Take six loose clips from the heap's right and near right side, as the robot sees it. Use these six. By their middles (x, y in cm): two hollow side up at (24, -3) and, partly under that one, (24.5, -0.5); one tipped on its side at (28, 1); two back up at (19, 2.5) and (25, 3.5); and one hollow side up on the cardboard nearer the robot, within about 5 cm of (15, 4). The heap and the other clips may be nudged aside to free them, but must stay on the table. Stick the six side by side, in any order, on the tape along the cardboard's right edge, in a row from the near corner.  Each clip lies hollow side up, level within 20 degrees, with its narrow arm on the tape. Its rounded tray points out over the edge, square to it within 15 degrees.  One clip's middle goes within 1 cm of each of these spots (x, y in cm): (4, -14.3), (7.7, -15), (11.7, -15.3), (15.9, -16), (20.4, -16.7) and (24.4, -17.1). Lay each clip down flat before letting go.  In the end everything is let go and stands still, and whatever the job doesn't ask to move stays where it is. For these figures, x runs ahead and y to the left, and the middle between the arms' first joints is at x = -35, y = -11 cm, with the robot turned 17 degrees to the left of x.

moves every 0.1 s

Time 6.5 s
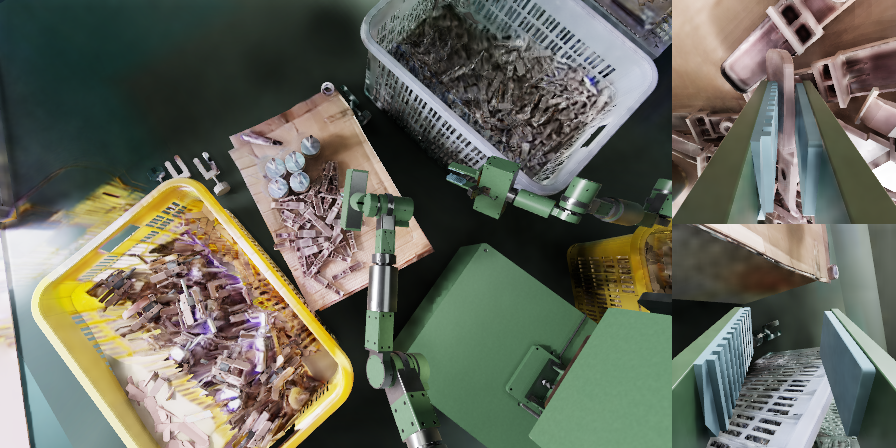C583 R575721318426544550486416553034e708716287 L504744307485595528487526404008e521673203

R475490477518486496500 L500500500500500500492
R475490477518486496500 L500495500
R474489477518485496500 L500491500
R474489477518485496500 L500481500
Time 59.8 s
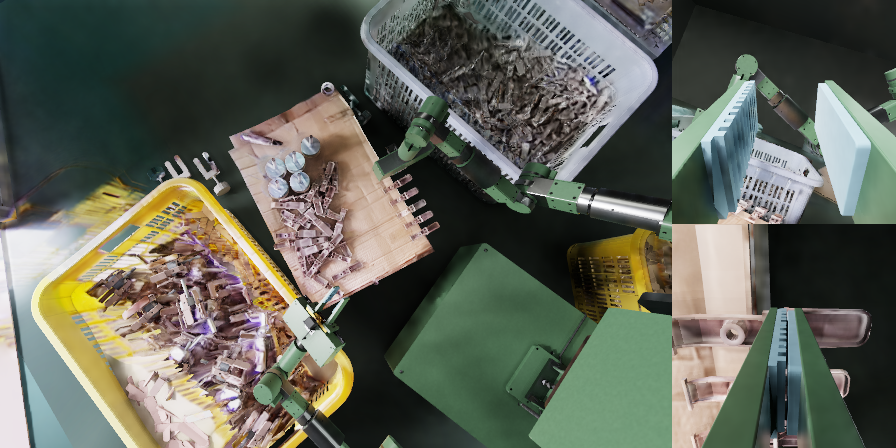C583 R543745327501600504588497547001e614703295 L500695239553455572564465431028e520718130

R498501498
R498500498
R499499498
R499499498
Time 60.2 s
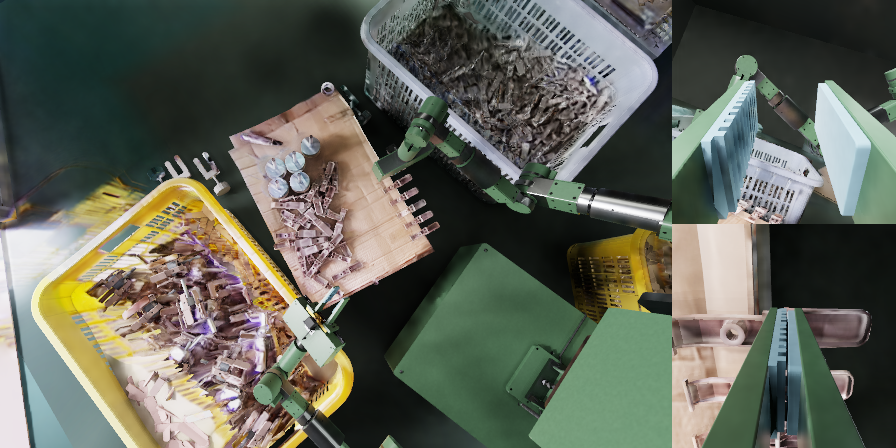C583 R542746326500600504588498547001e614703295 L500695239553455572564465431028e520718130

hold
hold
hold
hold
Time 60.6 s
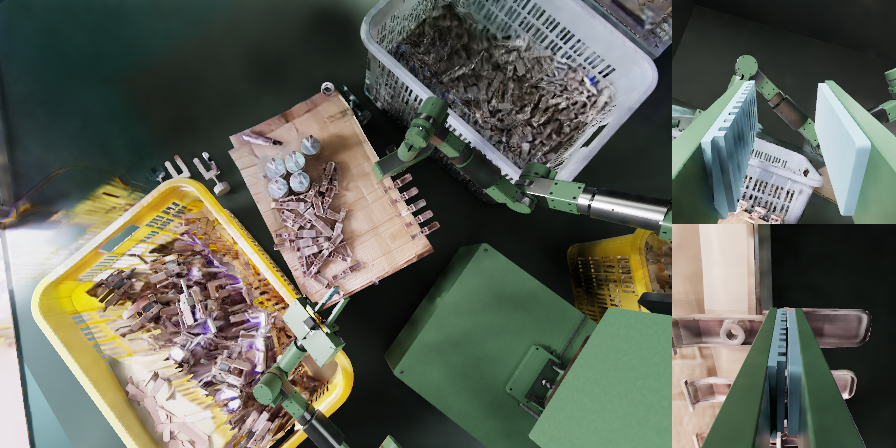C583 R542746326500600504588498547001e614703295 L500695239553455572564465431028e520718130

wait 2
R499501500
R499502500
R500502500
R499502500
R499503500
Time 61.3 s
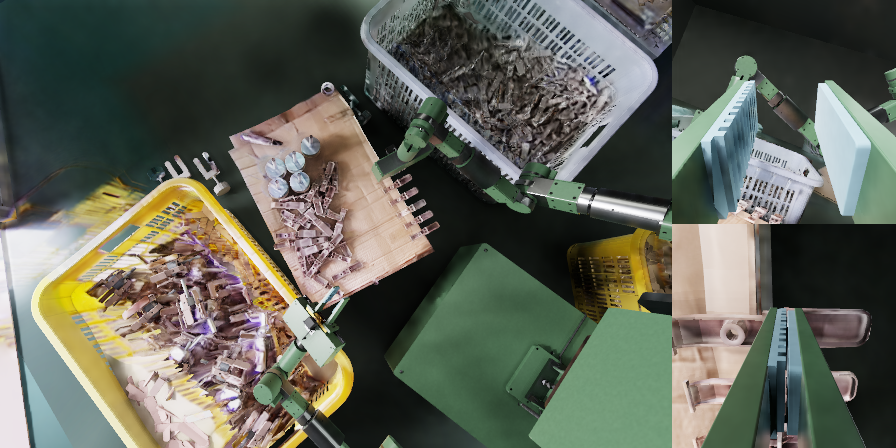C583 R542746326500600504588498547001e615703295 L500695239553455572564465431028e520718130

R500503500
R500503500
R500503500
R499503500
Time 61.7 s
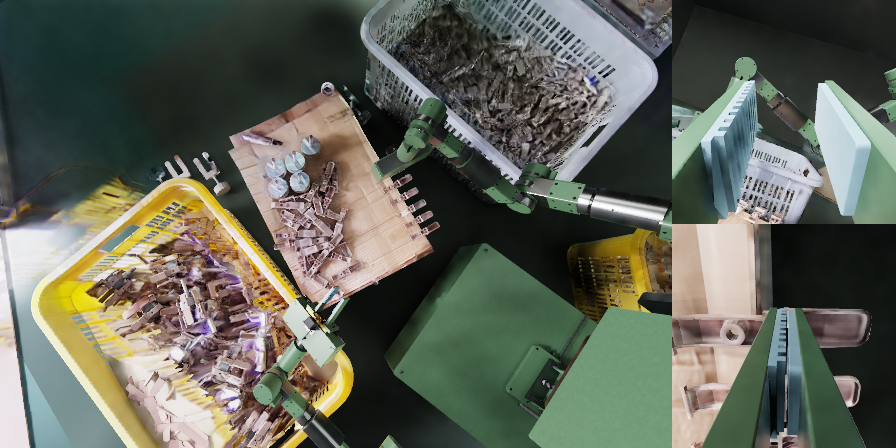C583 R542747326500600504588498547001e615704295 L500695239553455572564465431028e520718130

R500500500
R500500500
R500500500
R500499500
R501499500
hold
R500500500500500500515
R500500500500500500514
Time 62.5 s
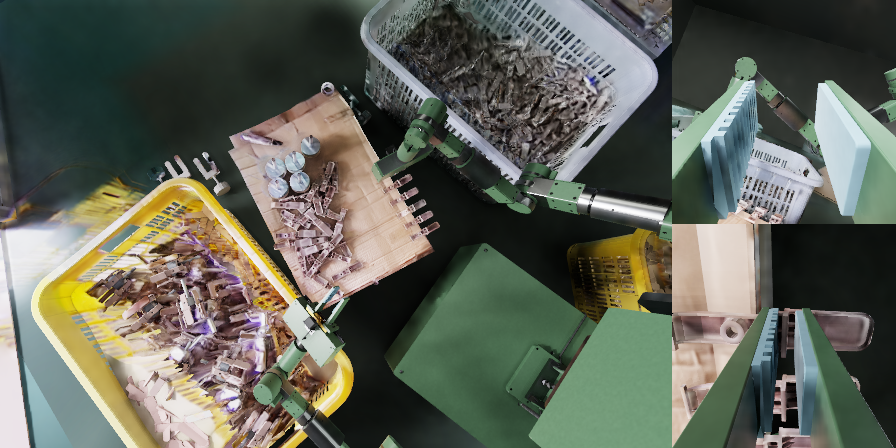C583 R542747326500600504588498547012e615704295 L500695239553455572564465431028e520718130

R500500500500500500506
hold
R500491499
R500481499
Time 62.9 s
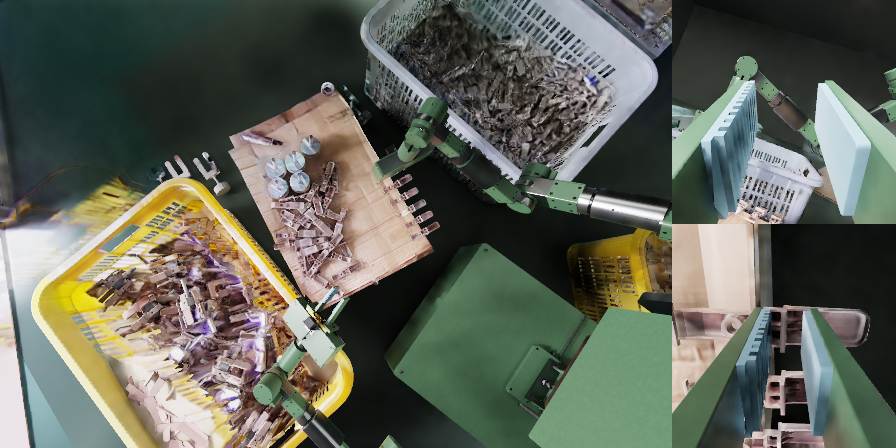C583 R542745326500600504588498547015e614703295 L500695239553455572564465431028e520718130

R502471500
R504465501
R512464505500500500530
R520466509500500500530
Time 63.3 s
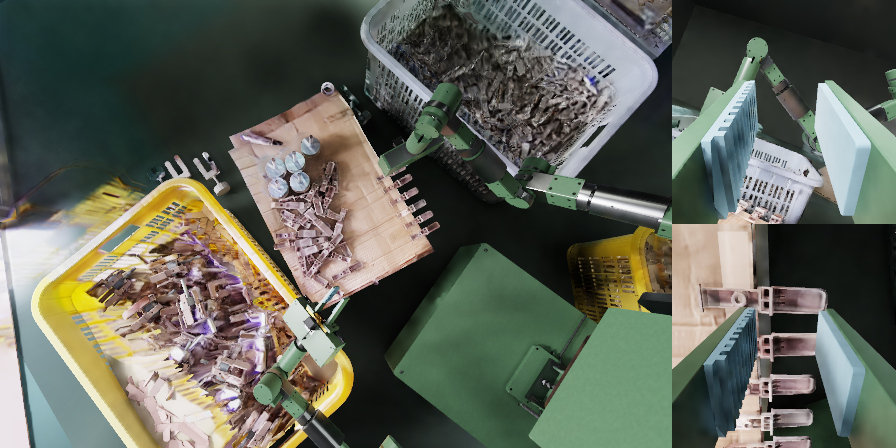C583 R546731327500600504588498548038e613701298 L500695239553455572564465431028e520718130

R523472511500500500515
R522477511
R514486507
R507494504
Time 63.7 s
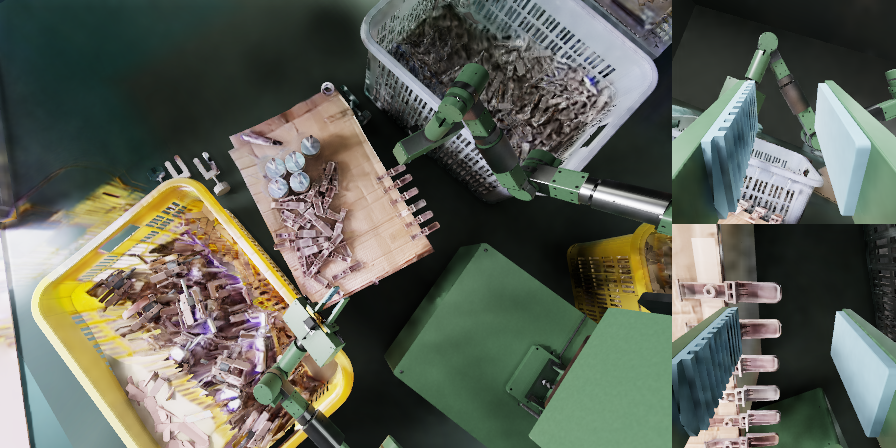C583 R553723331500600504588498547046e615700303 L500695239553455572564465431028e520718130

R503498501
hold
hold
hold
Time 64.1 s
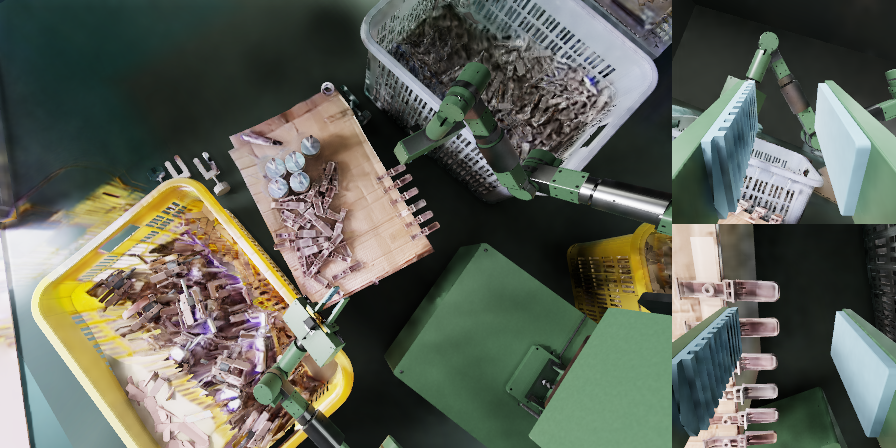C583 R554722331500600504588498547046e615700303 L500695239553455572564465431028e520718130

hold
hold
hold
hold
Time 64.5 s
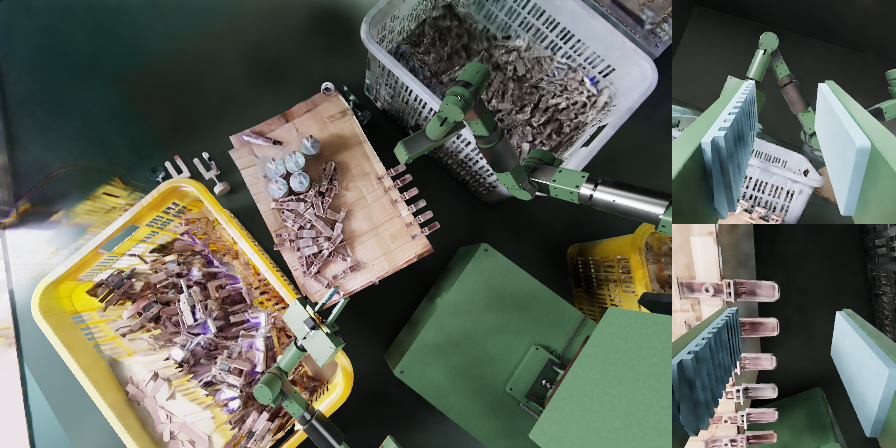C583 R554722331500600504588498547046e615700303 L500695239553455572564465431028e520718130

hold
hold
hold
hold
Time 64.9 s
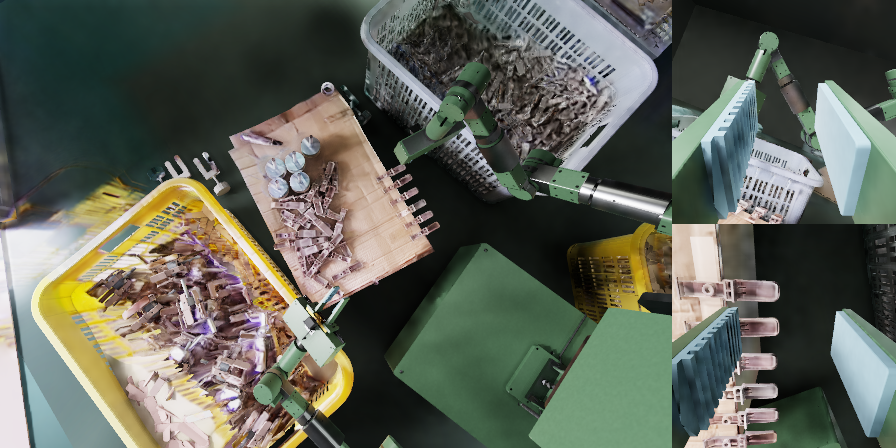C583 R554722331500600504588498547046e615700303 L500695239553455572564465431028e520718130

hold
hold
hold
hold
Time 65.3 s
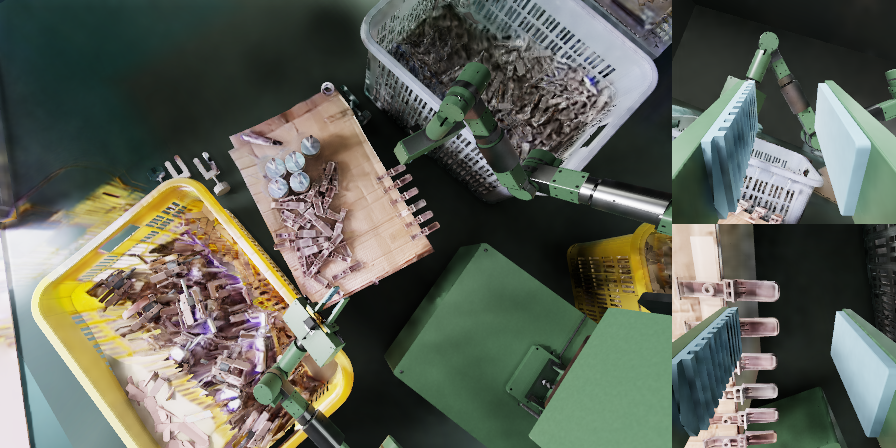C583 R554722331500600504588498547046e615700303 L500695239553455572564465431028e520718130

done
